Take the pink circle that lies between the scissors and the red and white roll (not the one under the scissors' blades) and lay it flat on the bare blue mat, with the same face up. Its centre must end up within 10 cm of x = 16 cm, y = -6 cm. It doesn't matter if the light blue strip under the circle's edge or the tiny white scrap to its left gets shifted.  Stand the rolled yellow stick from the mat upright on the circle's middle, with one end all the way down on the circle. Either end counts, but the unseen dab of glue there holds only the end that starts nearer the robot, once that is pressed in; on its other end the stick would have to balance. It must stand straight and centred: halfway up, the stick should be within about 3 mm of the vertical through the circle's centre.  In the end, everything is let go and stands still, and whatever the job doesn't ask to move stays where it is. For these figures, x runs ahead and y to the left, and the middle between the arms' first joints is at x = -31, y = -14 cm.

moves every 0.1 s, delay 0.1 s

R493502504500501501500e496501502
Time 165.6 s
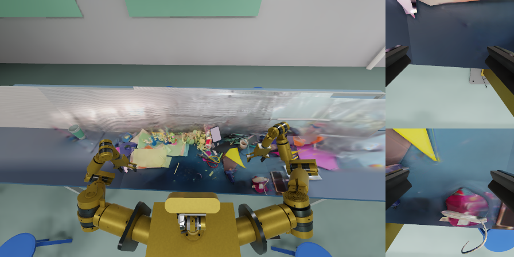C549 R617773395500600502600500502092e651722357 L380772373501600502600499503091e343727346

R475507515501503503500e484504507 L502499501
R450515527501505506500e467507512 L502499501
R427520535501506507500e451507517 L501499501
R411523538501506505500e438503519 L501500501
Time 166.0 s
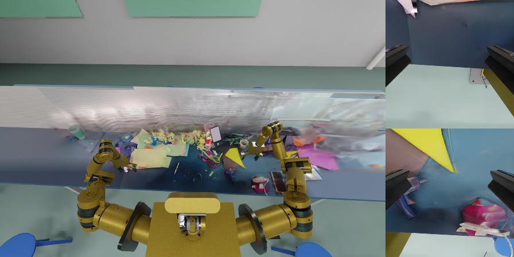C549 R604778403495600503600505496092e642723360 L380772373501600502600499503091e343727346

R400523536503505503500e427498518 L502500502
R398521535506503500500e422492513
R401516531509500496500e420485508
R409508527512498494500e422480502
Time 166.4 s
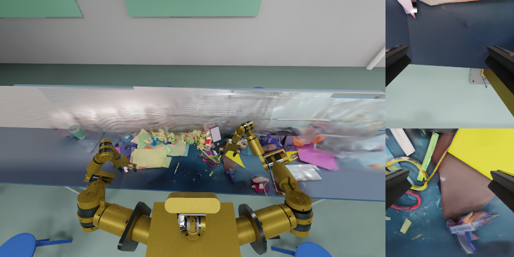C549 R565789419495599509599506489092e614722366 L380772373501600502600499503091e343727346

R422500524514496493500e431478497
R435493520514495493500e442478493
R451490516513495494500e456481492
R469491509508497497500e474488494
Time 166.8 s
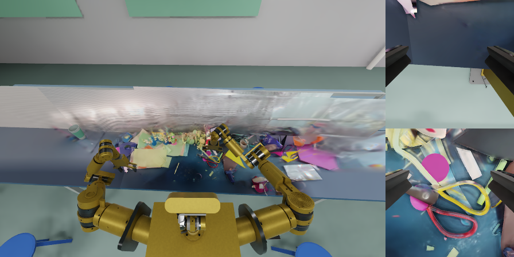C549 R536790429504596528600497494092e588714365 L380772373501600502600499503091e343727346

R487494503503499499500e490495498
R497497501
R500498502
R500499502
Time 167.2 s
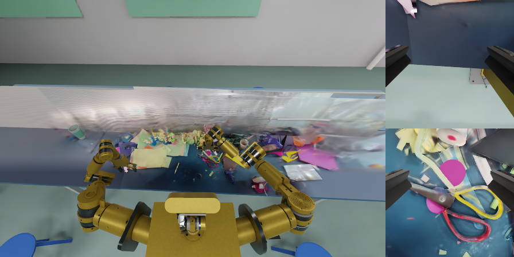C549 R531788430506594533600495496092e582712364 L380772373501600502600499503091e343727346

R500499502
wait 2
R502514505500499501500e503506499
R506541513500497500500e506516496
R510549512500497499500e504517495
R506527502e503510497
R503507499
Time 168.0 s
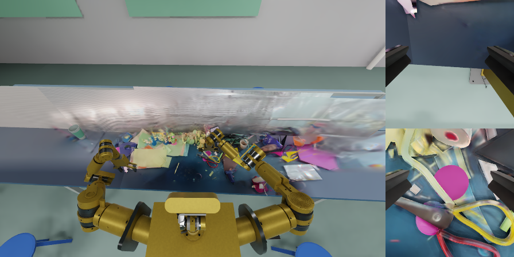C549 R532801435504594534600496498092e583716363 L380772373501600502600499503091e343727346

hold
hold
hold
R499500499500500500474 L500500500500500500460
R498500499500500500474 L500500500500500500460
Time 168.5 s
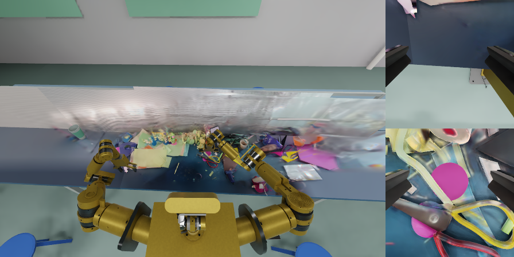C549 R533802434504594534600496499089e583717362 L380772373501600502600499503086e343726346

R498501499499500500481 L500500499500500500460e486487496
R498501499 L500500499500500500464e482483495
L495499501500499501478
L499499500500500500490
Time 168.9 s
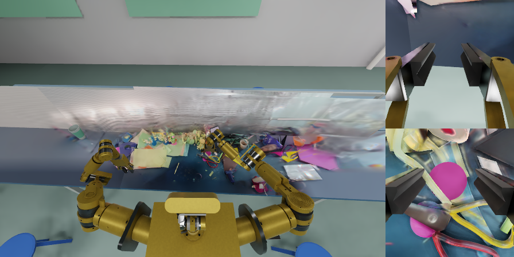C549 R533803434505594533600495498064e583716363 L380772373501600502600499503030e340724345

L502501499
hold
hold
hold
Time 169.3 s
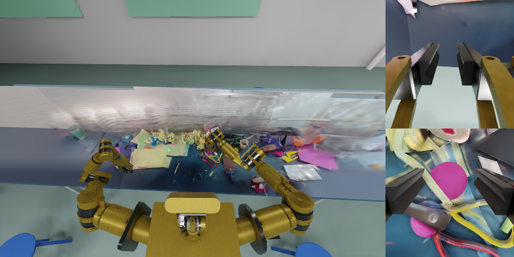C549 R533803434505594533600495498064e583716362 L380772374501600502600499503024e339723345

R500501500
R500502500
Le491489497
R500501500 Le489487497
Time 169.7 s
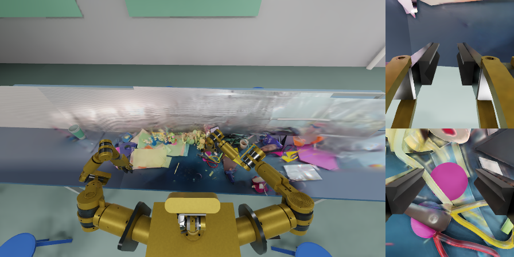C549 R533803434505594533600495498064e583716362 L380772373501600502600498503024e339722345

R500502500 L497499501
R500503499
R501503499
Le492490497
R500502501 Le491489497
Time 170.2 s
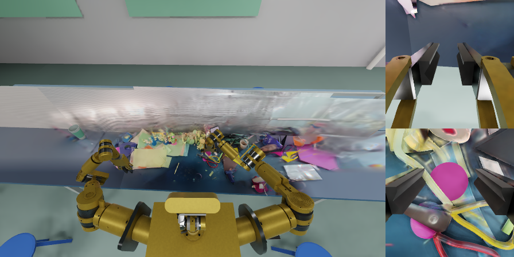C549 R533803434505594533600495498064e583716362 L380772374501600502600499503024e336720344

R500503500 L497499500
R500503500
R500503500
R500503500
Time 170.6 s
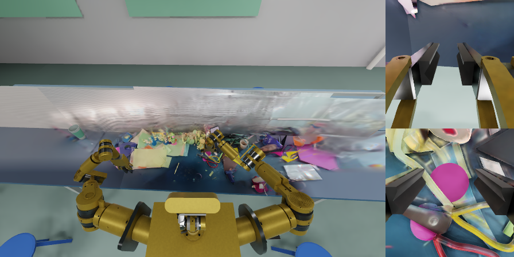C549 R533804435505594534600496498064e583717362 L379772374501600502600499503024e335718344

R500503500
hold
R500500500
hold
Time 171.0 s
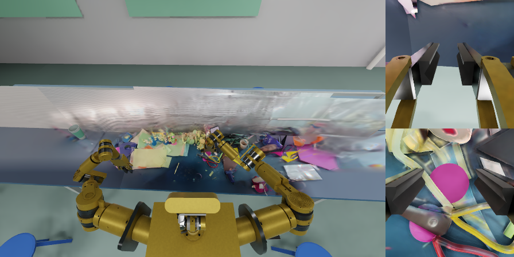C549 R533804435505594534600496498064e582717362 L379772373501600502600499503024e334717344

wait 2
R500499500
R500498500
R500498500500500500495
R500499500500500500495
R500500500500500500491
R500500500500500500491
R500500500500500500491
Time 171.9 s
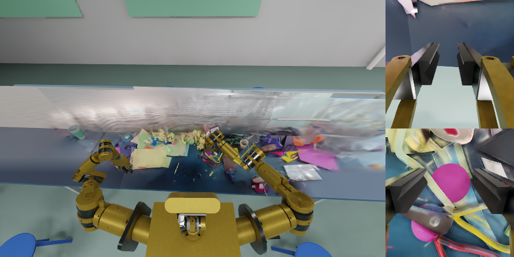C549 R532804435504594534600496499057e582717362 L379772373501600502600499503024e334717344

R500500500500500500491
R500500500500500500491
R500500500500500500491
R500500500500500500491
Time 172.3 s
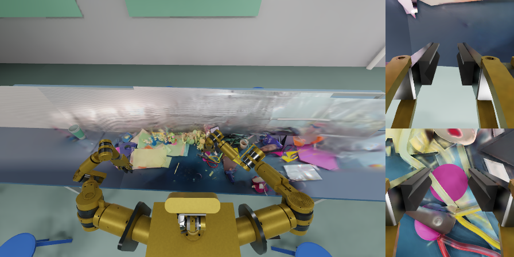C549 R531803435504594534600496499047e582716362 L379772373501600502600499503024e334717344

R501500500500500500491
R501500500500500500491
R500501500500500500495
R500500500500500500495
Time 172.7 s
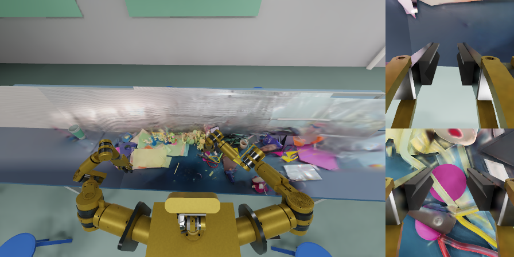C549 R531803435504594534600496499044e582716362 L379772373501600502600499503024e334717344

R500500499500500500495
R501500500500500500505
hold
hold
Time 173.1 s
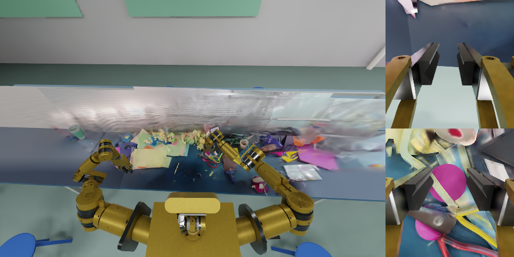C549 R531803435504594534600497499044e582716362 L379772373501600502600499503024e334717344

R500492500500500500508
R500484500
R490470496
R480460491
R485474495
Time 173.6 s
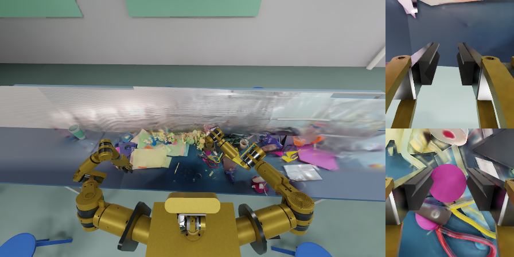C549 R531796433506594533600495498044e582714363 L379772373501600502600499503024e334717344

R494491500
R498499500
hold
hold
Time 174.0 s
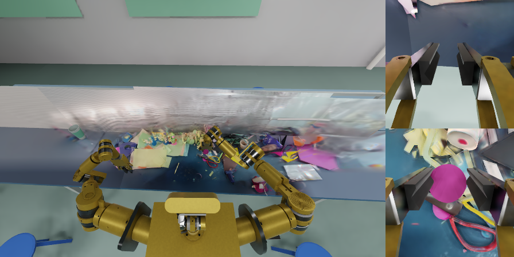C549 R527791432504594534600496499044e578711363 L379772373501600502600499503024e334717344

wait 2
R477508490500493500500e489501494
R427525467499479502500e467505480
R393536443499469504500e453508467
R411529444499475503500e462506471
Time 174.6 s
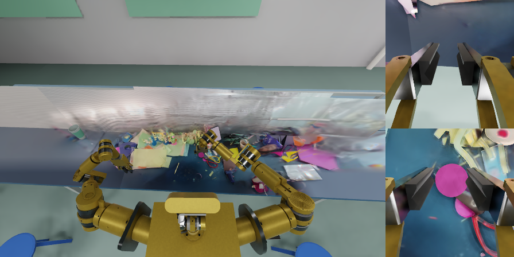C549 R509797425496594534598497519043e572712359 L379772373501600502600499503024e334717344

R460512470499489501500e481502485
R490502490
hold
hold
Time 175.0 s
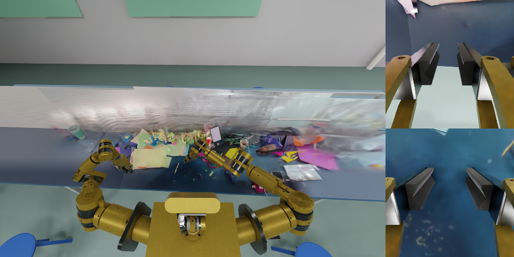C549 R491803413488594532594500535043e563713352 L379772373501600502600499503024e334717344

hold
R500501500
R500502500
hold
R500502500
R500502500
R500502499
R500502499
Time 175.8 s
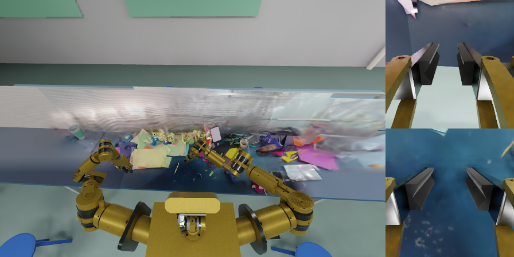C549 R492803413488594532594500535043e563713352 L379772373501600502600499503024e334717344

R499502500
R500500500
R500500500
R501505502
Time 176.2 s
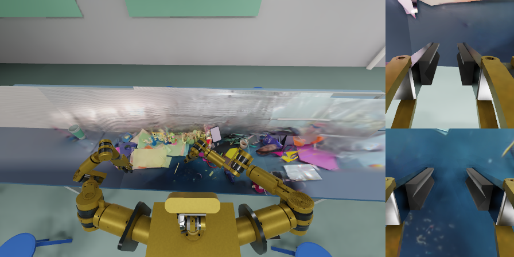C549 R491803413488594532593500536043e563713352 L379772373501600502600499503024e334717344

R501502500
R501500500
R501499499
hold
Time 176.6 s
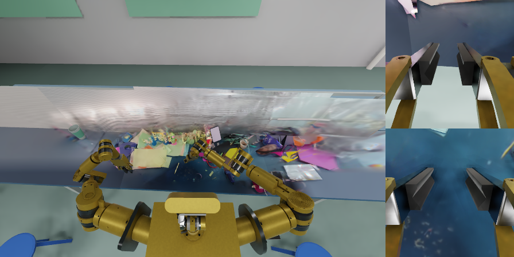C549 R491803413488594532594500535043e563713352 L379772373501600502600499503024e334717344

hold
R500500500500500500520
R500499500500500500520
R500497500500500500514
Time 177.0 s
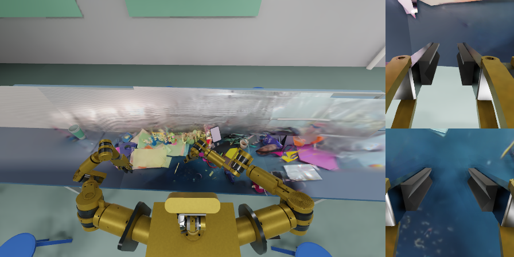C549 R492803413488594532594500535053e563713352 L379772373501600502600499503024e334717344

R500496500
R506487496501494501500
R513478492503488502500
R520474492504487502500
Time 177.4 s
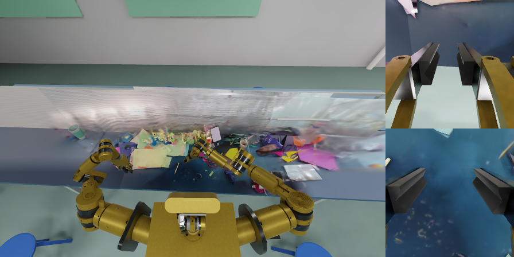C549 R492798411485594532591501541061e568716354 L379772373501600502600499503024e334717344

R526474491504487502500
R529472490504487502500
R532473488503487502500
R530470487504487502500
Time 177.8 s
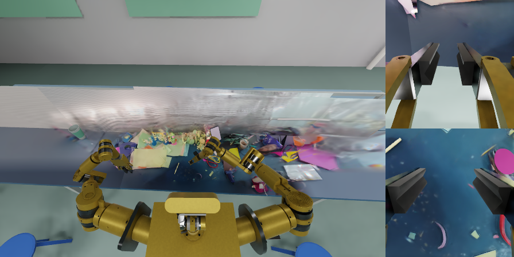C549 R502786405475591532581501559061e587723361 L379772373501600502600499503024e334717344

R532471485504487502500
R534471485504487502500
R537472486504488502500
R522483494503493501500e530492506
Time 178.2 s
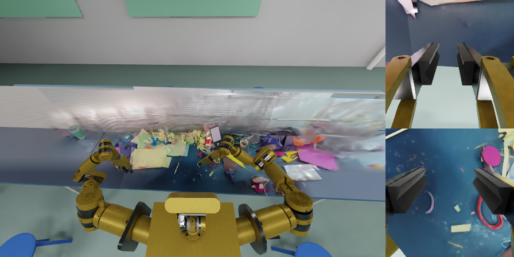C549 R515774396465589530567501575061e604723365 L379772373501600502600499503024e334717344

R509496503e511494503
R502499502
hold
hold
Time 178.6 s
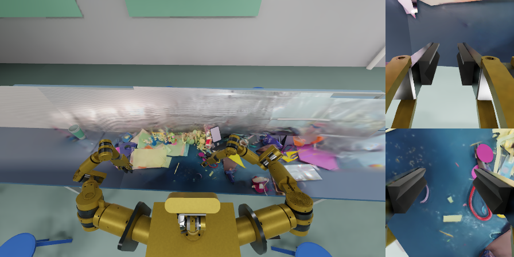C549 R519772396465589530564499577061e611721366 L379772373501600502600499503024e334717344

R498500502499502501500e498500500
R494501510498507501500e492499500
R490503519497513502500e484497501
R486504525496518503500e477496500
R485508529495523502500e470494499
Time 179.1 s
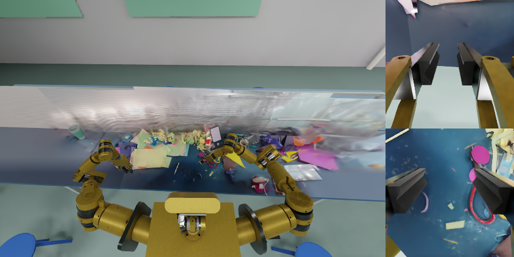C549 R517773402467589532575504566061e607721366 L379772373501600502600499503024e334717344

R484511530494526502500e465492498
R485513529495527502500e463490496
R489517526495528501500e461489494
R495519522496528499500e460488492
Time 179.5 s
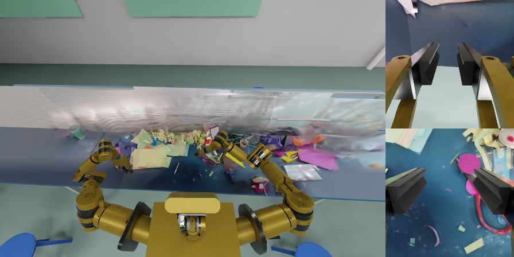C549 R512779416479591536595510529061e593717365 L379772373501600502600499503024e334717344

R499519517498527498500e461487490
R503517512500525497500e463486489
R506515507501522496500e467487488
R506512504502518496500e471488488
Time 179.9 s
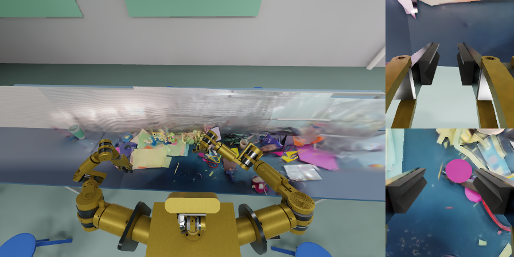C549 R514787424498592540599507487061e578712361 L379772373501600502600499503024e334717344

R507510501502514497500e477490490
R507506499501510497500e484492492
R504503500501505498500e489495495
Re496498498
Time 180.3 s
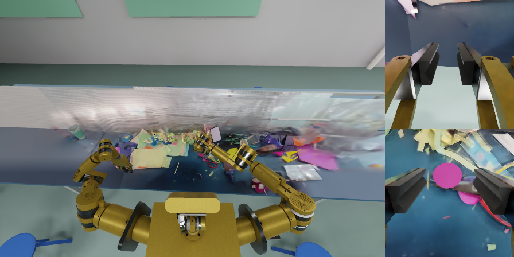C549 R517791426511590542595503469061e569708358 L379772373501600502600499503024e334717344

hold
hold
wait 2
R499505504e496498498
R499518513e490495495
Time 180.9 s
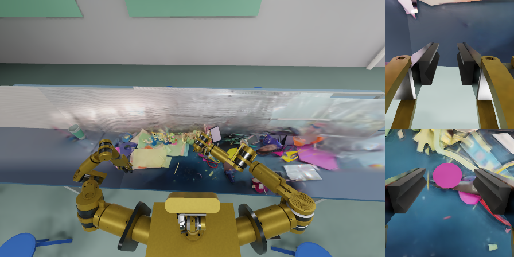C549 R517791426511590542595503468061e568708357 L379772373501600502600499503024e334717344

R502529516e486493493
R503526509e489495494
R502511502e494498496
R500502498
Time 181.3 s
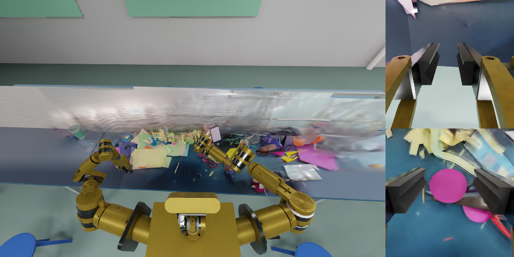C549 R518800431511590542594503467061e564706355 L379772373501600502600499503024e334717344

R500501499
hold
hold
hold
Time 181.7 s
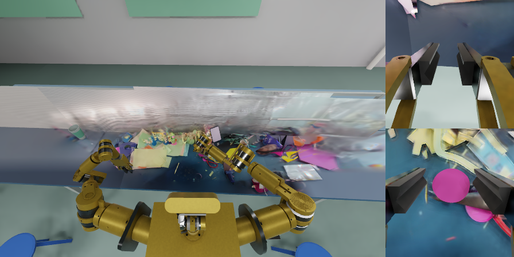C549 R517800432511590542595504468061e564706355 L379772373501600502600499503024e334717344

R500501500
R501501500
R501502500
R501502501
R501502500
R501503500
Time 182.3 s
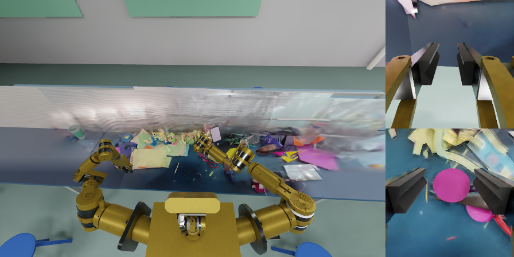C549 R517800432511590542595504468061e564706355 L379772373501600502600499503024e334717344

R501503500
R501502499
R501502499
R502503500
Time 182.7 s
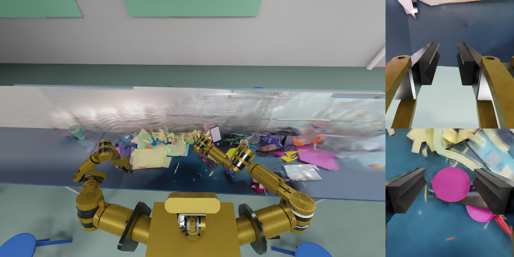C549 R517801431511590543595504468061e564707355 L379772373501600502600499503024e334717344

R501502500
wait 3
R500501500
R501502500
R501503500
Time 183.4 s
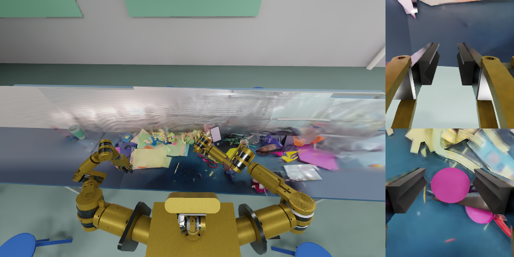C549 R518802432511590543595504468061e564707355 L379772373501600502600499503024e334717344

hold
R501501500500500500495
R500500500500500500495
R501500500500500500494
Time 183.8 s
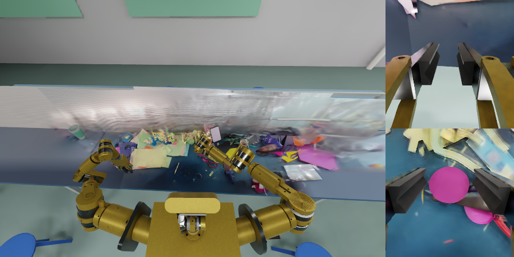C549 R518802431511590543595504468059e565708355 L379772373501600502600499503024e334717344

R500500500500500500494
R500500500500500500494
R500500499500500500494
R500500500500500500494
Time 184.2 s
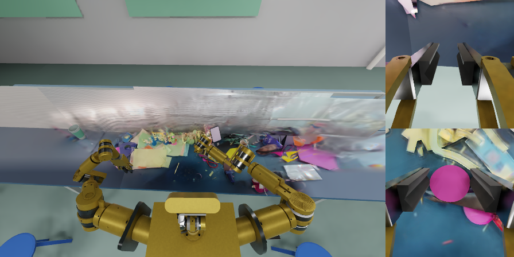C549 R518802432511590543595504468051e565708355 L379772373501600502600499503024e334717344

R500500500500500500494
R500500500500500500495
R500500500500500500507
hold
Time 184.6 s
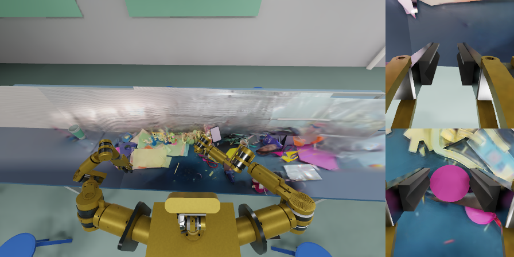C549 R518802432510590543595504468051e565708355 L379772373501600502600499503024e334717344

hold
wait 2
R500491500
R500482500
R491471494
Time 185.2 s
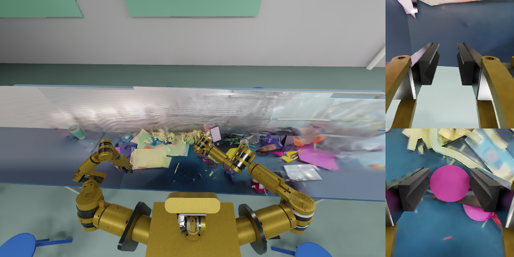C549 R518801430511590542595503468051e565707355 L379772373501600502600499503024e334717344

R482462489
R486476494
R494492500
hold
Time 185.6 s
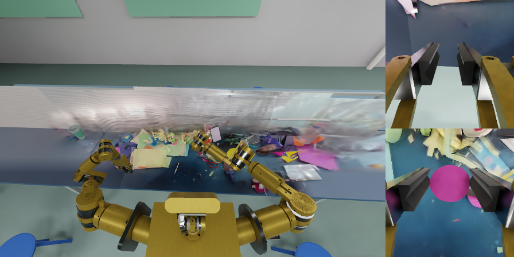C549 R514789428511590543595504468051e563703355 L379772373501600502600499503024e334717344

hold
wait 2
R495503499500496500500e500502500
R481509495500485499500e504511500
R468517487500473498500e508522499
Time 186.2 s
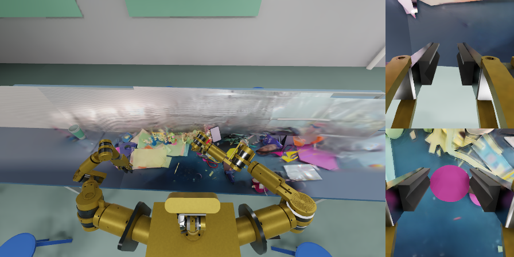C549 R511790428508590543597503474051e564704355 L379772373501600502600499503024e334717344

R459524475499467498500e513529499
R461526467499465498500e514529498
R467523465500470498500e514526498
R481516476500481499500e509517498
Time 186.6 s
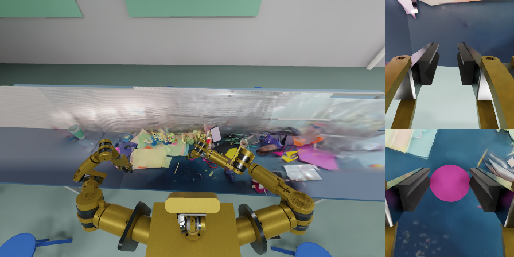C549 R494798417490590542597500523051e568714355 L379772373501600502600499503024e334717344

R493507489500493500500e504507499
R500503498
hold
hold
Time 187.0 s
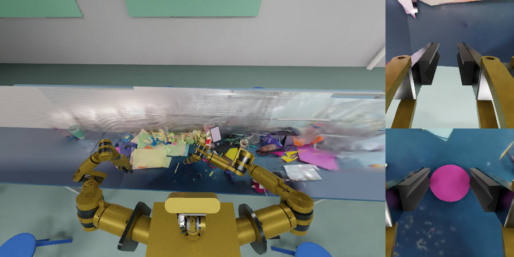C549 R491801413485590541594500534051e570718355 L379772373501600502600499503024e334717344

hold
R500501499
R500502500
hold
R500501500
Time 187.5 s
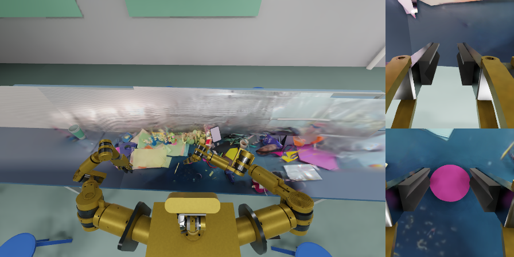C549 R491802413485590541594500535051e570718355 L379772373501600502600499503024e334717344

R500502499
hold
R500502500
R500502500
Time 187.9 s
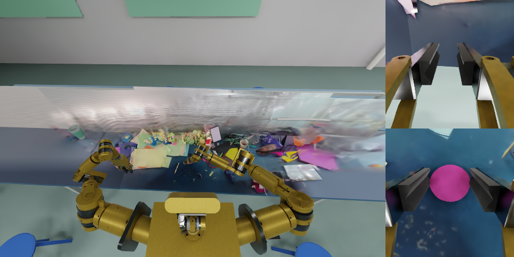C549 R491802412485590541594500535051e570718354 L379772373501600502600499503024e334717344

R500502500
R500502500
hold
R500500500
